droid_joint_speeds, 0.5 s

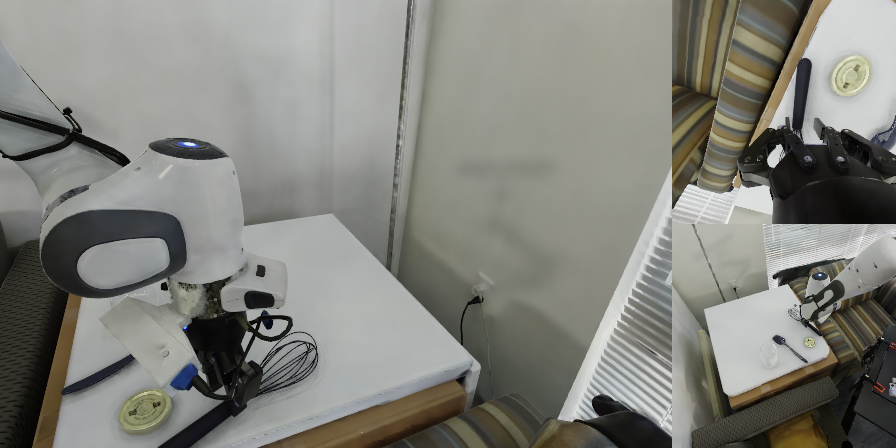R joints 15 43 -17 -116 32 156 -19, 581 -50 38, 3 -1 -100, 15 99 0, 48. Camera 334 -360 492, 76 47 -45, 54 -84 4

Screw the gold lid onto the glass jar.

[-0.04, -0.09, 0.14, -0.14, -0.16, 0.11, -0.54, 0.00]
